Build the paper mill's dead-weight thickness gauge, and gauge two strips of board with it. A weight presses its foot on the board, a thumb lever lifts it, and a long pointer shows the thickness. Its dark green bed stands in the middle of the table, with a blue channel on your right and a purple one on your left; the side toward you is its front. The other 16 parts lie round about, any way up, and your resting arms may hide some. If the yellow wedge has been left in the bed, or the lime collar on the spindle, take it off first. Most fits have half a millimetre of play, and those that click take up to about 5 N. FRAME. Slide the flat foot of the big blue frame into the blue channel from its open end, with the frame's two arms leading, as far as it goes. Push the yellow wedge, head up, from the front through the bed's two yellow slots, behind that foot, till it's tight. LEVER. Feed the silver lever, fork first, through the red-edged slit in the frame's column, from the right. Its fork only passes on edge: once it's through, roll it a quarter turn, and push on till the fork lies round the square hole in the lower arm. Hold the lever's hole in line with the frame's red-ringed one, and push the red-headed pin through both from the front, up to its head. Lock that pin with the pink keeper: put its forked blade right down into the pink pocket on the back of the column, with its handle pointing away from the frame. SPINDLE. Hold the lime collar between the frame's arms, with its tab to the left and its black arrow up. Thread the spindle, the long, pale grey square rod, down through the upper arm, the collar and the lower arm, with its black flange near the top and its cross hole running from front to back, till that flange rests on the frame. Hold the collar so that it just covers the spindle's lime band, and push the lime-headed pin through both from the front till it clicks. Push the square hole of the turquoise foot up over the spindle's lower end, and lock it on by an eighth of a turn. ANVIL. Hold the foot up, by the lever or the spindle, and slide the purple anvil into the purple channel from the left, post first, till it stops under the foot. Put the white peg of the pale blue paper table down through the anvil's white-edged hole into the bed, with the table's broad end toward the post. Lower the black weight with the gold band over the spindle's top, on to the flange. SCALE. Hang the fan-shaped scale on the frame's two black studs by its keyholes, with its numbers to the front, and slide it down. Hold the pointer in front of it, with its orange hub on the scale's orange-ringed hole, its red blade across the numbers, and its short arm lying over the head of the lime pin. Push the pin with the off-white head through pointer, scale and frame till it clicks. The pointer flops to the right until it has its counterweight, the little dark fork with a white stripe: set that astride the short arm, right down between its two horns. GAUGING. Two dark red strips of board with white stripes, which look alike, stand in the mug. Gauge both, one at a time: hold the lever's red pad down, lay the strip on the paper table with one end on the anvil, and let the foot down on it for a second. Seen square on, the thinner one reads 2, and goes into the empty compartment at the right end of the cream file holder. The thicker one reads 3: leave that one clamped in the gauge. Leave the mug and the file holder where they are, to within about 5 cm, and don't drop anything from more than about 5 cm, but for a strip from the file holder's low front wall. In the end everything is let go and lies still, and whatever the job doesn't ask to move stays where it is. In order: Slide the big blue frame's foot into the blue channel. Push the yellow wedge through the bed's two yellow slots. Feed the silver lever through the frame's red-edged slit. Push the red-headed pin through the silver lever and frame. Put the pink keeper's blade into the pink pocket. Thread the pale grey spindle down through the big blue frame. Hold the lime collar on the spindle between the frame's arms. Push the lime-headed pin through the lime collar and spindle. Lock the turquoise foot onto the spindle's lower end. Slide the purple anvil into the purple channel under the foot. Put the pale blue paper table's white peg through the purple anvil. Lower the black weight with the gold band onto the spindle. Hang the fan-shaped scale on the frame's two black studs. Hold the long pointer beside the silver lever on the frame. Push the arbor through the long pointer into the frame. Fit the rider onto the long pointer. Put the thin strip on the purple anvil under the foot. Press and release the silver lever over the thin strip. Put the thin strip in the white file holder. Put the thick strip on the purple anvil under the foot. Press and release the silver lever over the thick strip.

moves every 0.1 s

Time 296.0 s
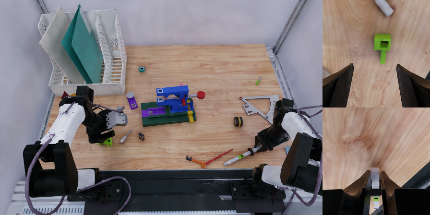C558 R598728341511599499539495408012 L442719353533594513518507402061

L505522489495505501500
L505515491495503500500
L503510492496501500500
L501508493496500500500
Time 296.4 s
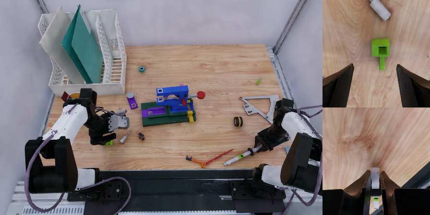C558 R598728341511599500539495408012 L443722353533594512515507401061

L501506492496500500500
L501506491496500500500
L501506490495500500500
L501506490495500500500
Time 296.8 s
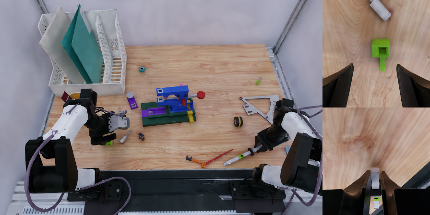C558 R598728341511599500539495408012 L443722353533594511515507401061

L501504492496500500500
L500502494
L500500495
L500500497
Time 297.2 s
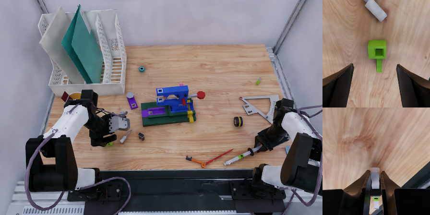C558 R598728341511599500539495408012 L443723351533594509514504401061

L500500497
hold
hold
hold
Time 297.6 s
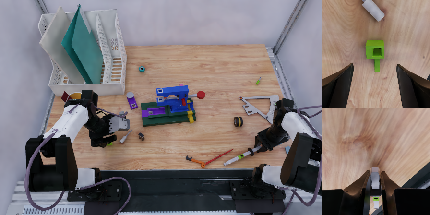C558 R598728341511599500539495408012 L443723351533594508514503401061

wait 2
L501503503500497502500
L502507505500495505500
L504511507499495506500
L506514509500495506500
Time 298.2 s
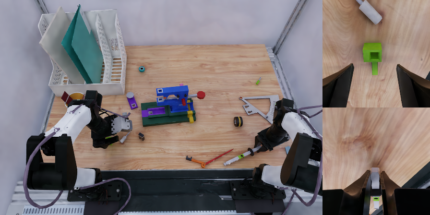C558 R598728341511599500538495408012 L445725350529596505515501401061

L503510510501495504500
L503510510502496502500
L502509510503497501500
L503510509503498500500
